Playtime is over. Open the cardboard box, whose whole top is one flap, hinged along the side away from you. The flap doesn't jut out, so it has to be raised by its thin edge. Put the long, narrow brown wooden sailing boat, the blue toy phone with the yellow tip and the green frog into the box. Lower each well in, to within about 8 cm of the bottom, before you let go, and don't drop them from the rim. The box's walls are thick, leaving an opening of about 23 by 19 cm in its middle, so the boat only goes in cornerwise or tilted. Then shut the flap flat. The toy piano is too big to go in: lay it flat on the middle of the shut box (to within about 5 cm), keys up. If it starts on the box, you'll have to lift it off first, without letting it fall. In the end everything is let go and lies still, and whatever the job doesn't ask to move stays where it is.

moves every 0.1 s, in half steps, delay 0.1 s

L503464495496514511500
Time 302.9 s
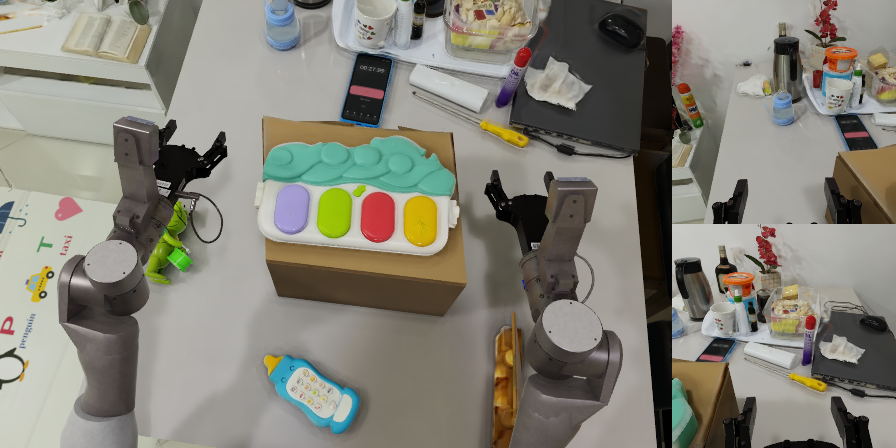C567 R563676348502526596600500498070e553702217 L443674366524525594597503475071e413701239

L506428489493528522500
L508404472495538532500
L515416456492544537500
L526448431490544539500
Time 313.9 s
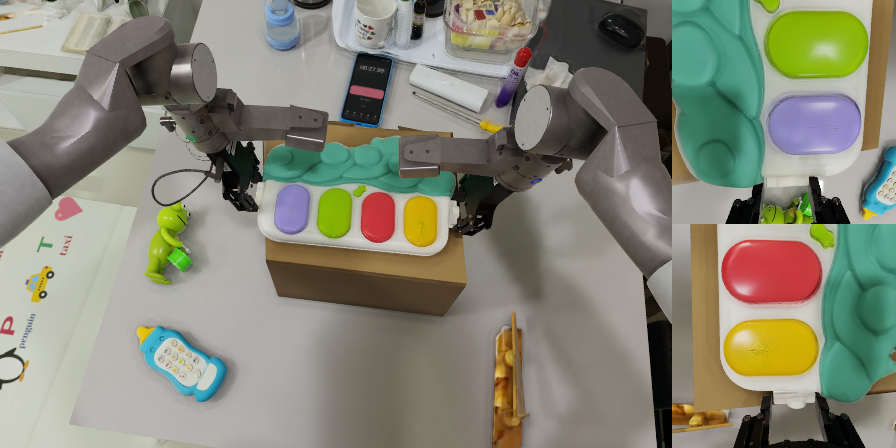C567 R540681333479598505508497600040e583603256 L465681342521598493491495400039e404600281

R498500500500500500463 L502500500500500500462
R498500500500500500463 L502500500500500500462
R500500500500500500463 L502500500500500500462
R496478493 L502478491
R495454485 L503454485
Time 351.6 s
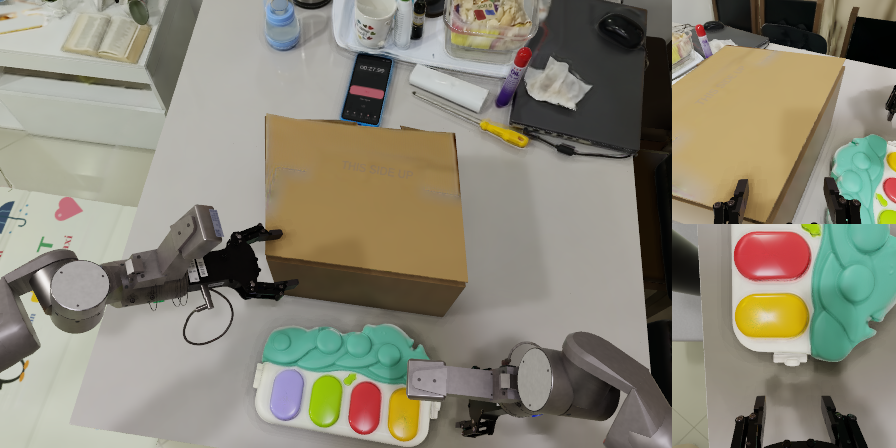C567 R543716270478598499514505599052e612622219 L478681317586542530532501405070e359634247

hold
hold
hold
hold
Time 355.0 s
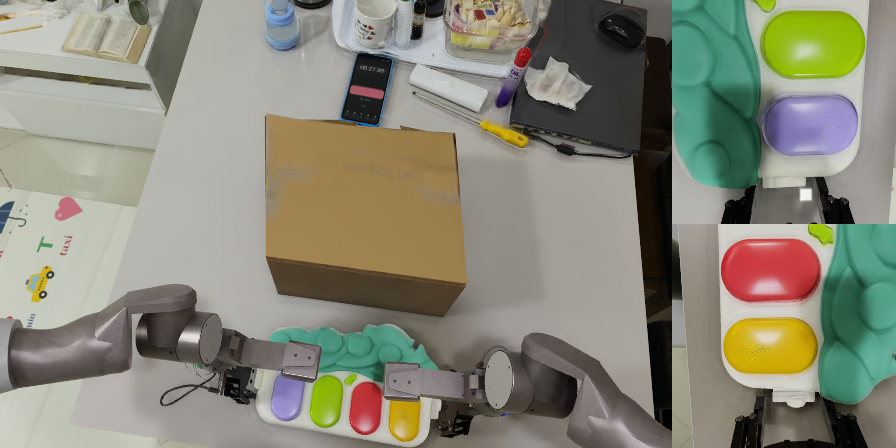C567 R537727270479598498514505599052e609628228 L463726282520598492486495401053e374639270

R496500499
R496500499
R496498501
R496498501
R496498499
R496498499
hold
R496498499500498502460 L502498500500500498460
R496498499500498502460 L502498500500500498460
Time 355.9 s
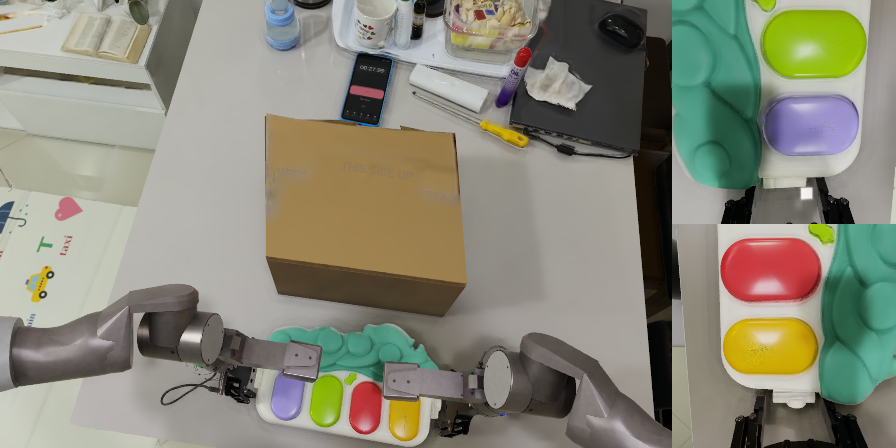C567 R537727270479598498514505599047e609628229 L463726283520598492486495401047e375638270

R496500499500498502460 L502498500500500500460
R498500500500500500463 L500500500500500500462
R498500500500500500463 L500500500500500500462
R498500498500500500463 L500500500500500500462
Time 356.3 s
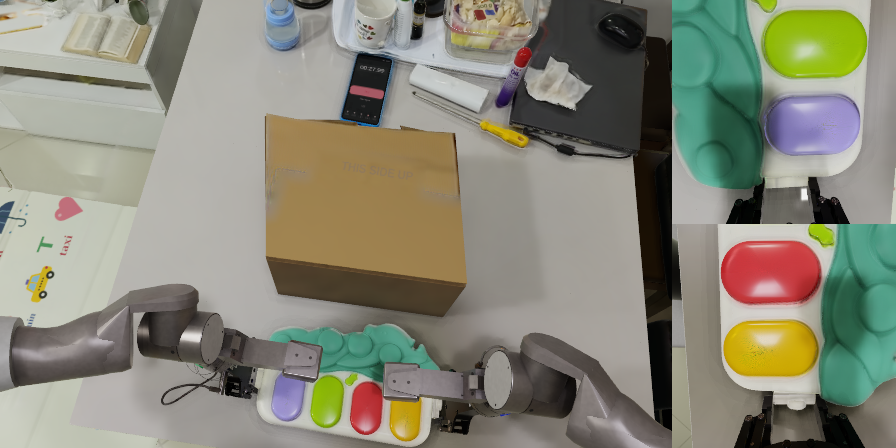C567 R537727270479598498514505599038e609628228 L463726283520598492486495401038e375638270

R496474499 L502476500
R496450499 L502450500
R495420505 L503420503
R495402505 L503402503
R496388509 L504388507
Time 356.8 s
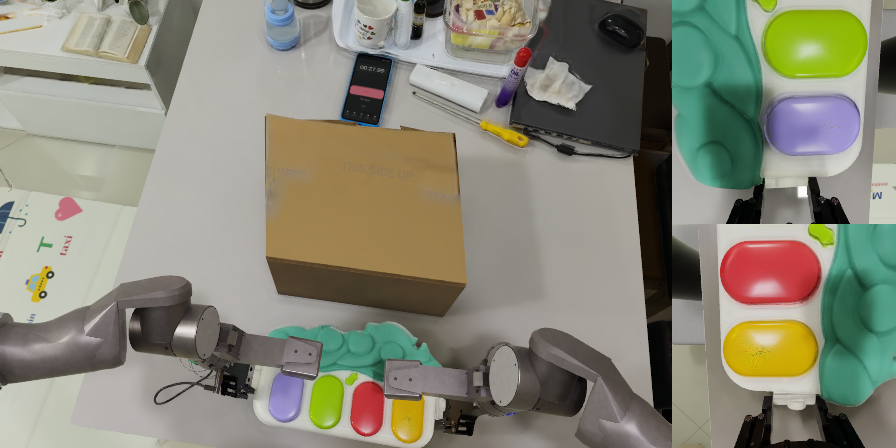C567 R537716269479598496514507599038e610625226 L463716282519598491486493401038e374633270

R496380509 L504382507
R497378513 L505378511e497426484
R497378515505498503490 L503380514e500420484
R497384535 L505384534
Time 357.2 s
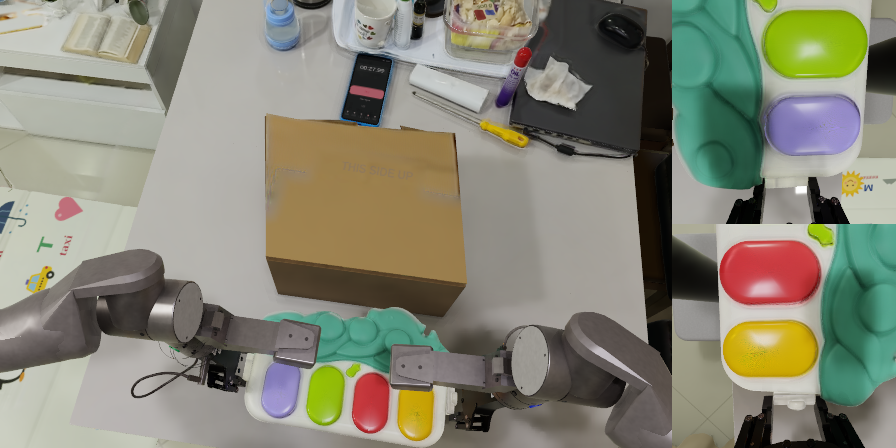C567 R537694270479598496514507599038e610618222 L463694282519598490486493401038e373622268

R499390553 L507390552
R501412582 L509414578503498497490
R501432600 L509434596
R501462608e454444563 L509464607e545446517
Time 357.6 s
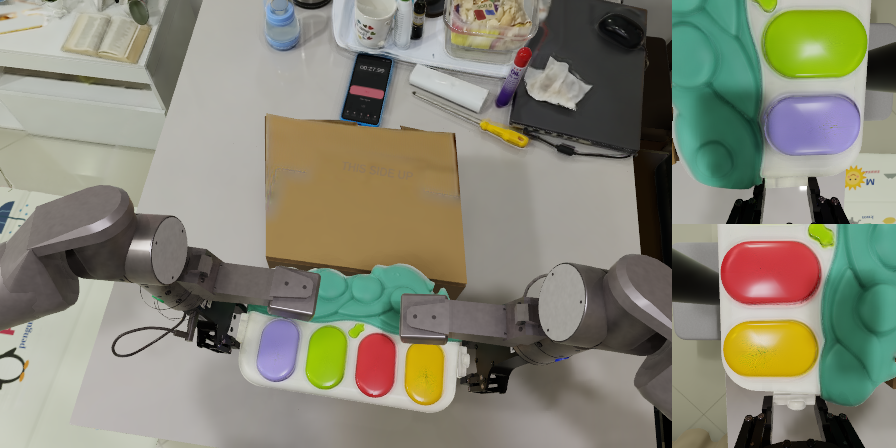C567 R538675282479598498513505599038e606609226 L463675294520598492486495401038e377609267

R502482612500498500490e447450569 L510482612e552452523
R502494614 L508494613
R500500615 L508500613
R500506613 L508506611
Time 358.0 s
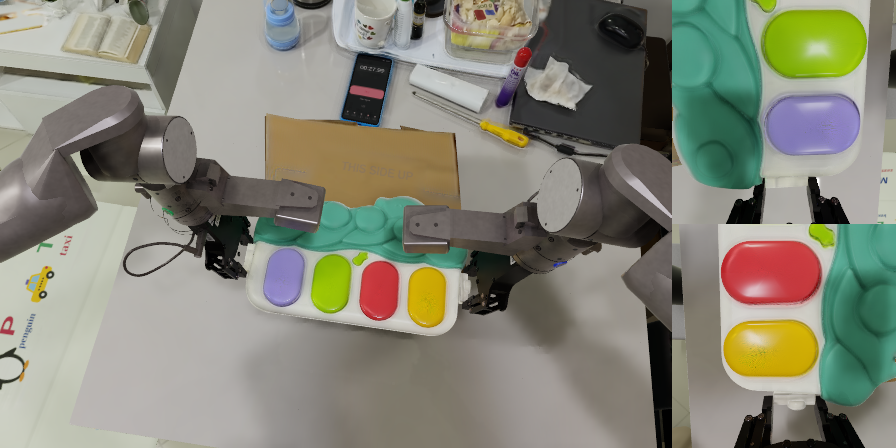C567 R539672305479598498512504599038e597602239 L465672316520598493486496401038e386602272

R500506613 L510506612e576488539
R500510602e427492569 L510510600e575488535
R497514591e425494561 L507512589
R498522556 L504524556
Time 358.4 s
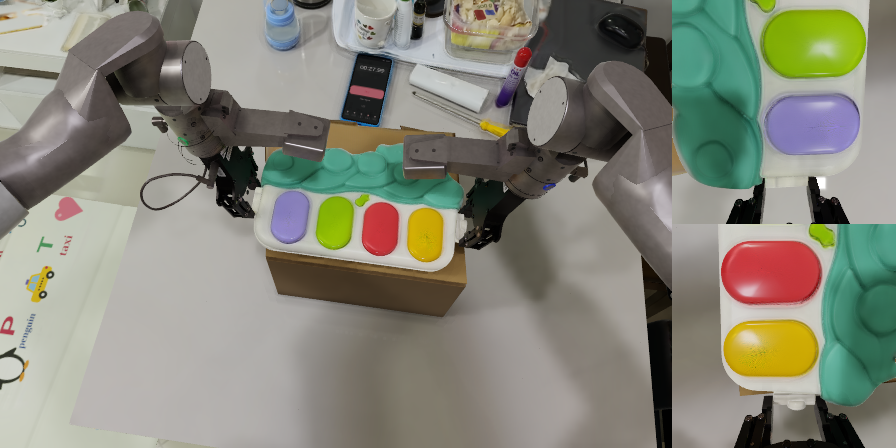C567 R540674326479598498512505599038e585602253 L466673337520598493486495401038e399601279

R498534529 L504536528
R498534509 L500534510e517496504
R498526502 L498528502e514488499
R498512500e494494501 L496512501
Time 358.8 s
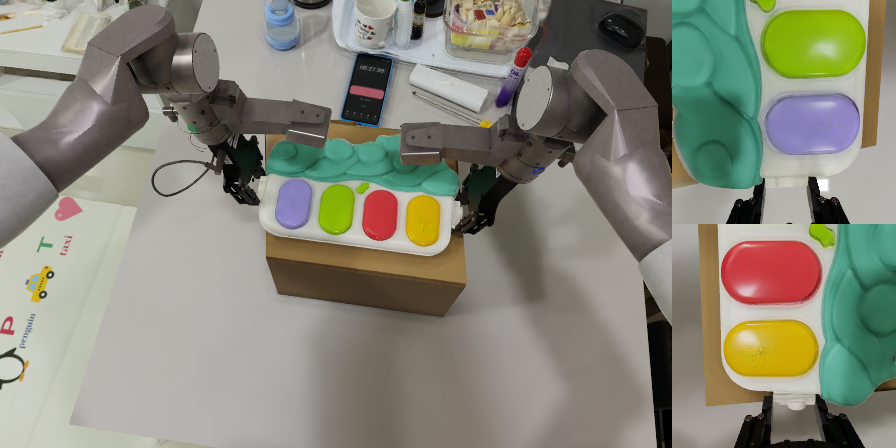C567 R541680332479598497512505599038e580603258 L466679343521597492486495401038e404603282

Re494490499 L498504500
hold
hold
hold
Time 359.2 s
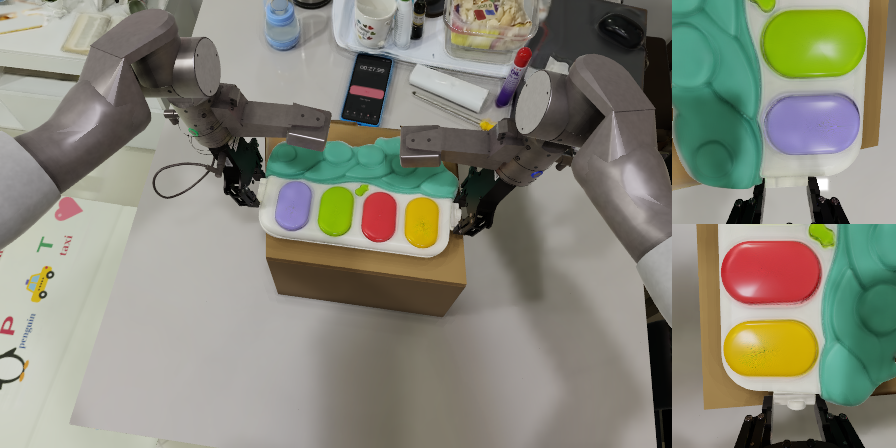C567 R541681332479598497512505599038e580602258 L466680343521598492486495401038e404602282

hold
R518490496500500500523 L480492502500498500522
R535484492500500500523 L462486502500498500522
R554470476500500500520 L439468491500498502520
R558460457500502500505 L432458472498498502505
R556448447 L433448464
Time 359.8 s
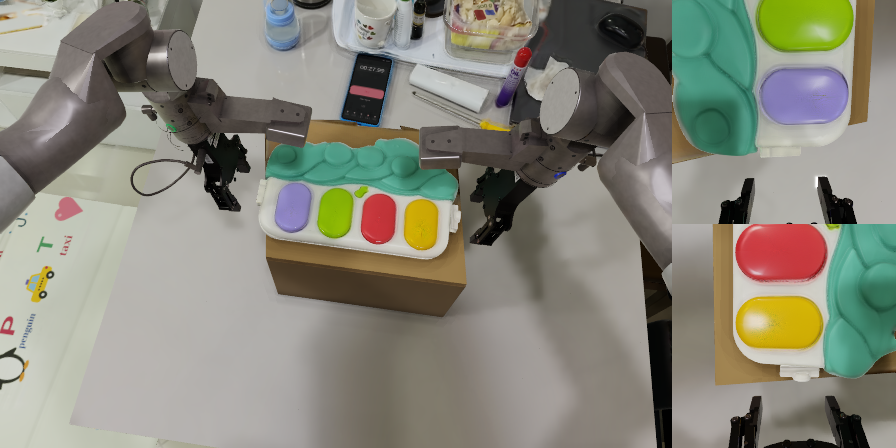C567 R546676328478597497511506599060e583600253 L459676341520598492486495401059e400599279

R555446443 L434448461
R545456453 L446456467
R539466465 L452466476
R523484483 L470484486
